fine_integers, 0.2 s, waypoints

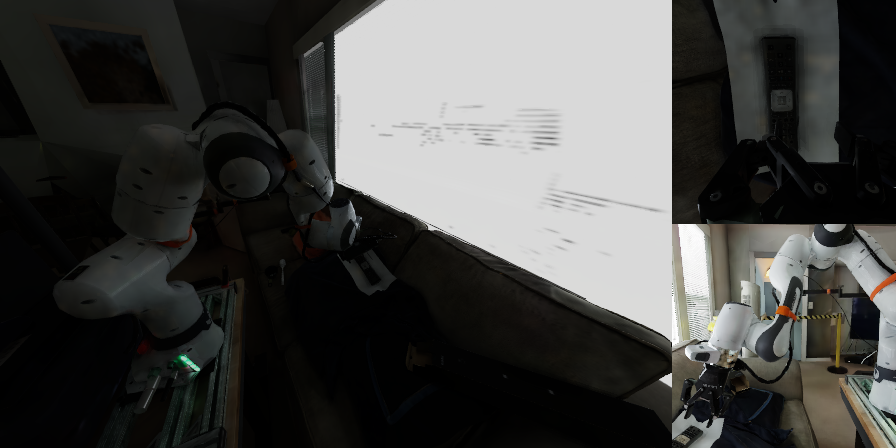R 607 178 230, 33 20 -92, -94 3 -33, 63. Camera 270 -455 794, 31 82 -48, 93 -36 0
60750,17790,22951,-19530,19437,-1299,6301

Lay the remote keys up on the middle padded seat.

63069,17596,22433,-19352,18946,-1186,6246
